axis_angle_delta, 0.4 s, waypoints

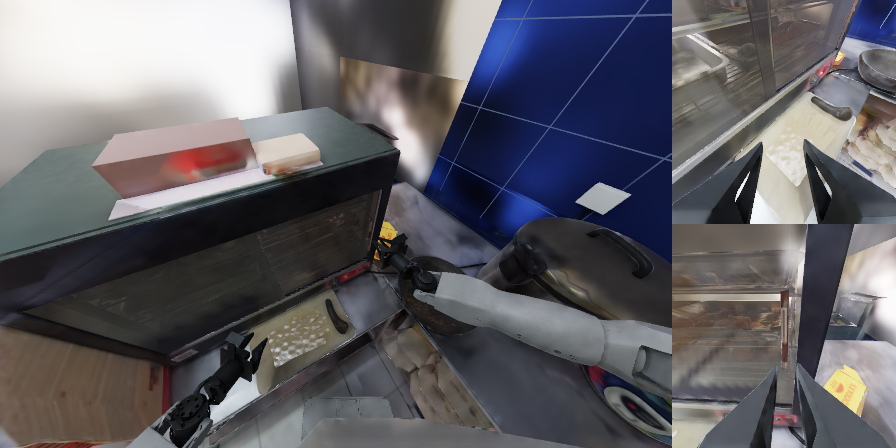R 597 -97 335, 86 50 -9, 50 -87 0, 22. L 304 309 214, 81 -30 -50, -34 -94 0, 49. Base. Camera 157 61 892, 69 0 -72, 0 -100 0

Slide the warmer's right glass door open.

right position: 0.7 0.6 -0.6; rotation: -0.54 0.61 -0.58 0.4
left gripper: 5.0
base: 0.0 0.0 0.0
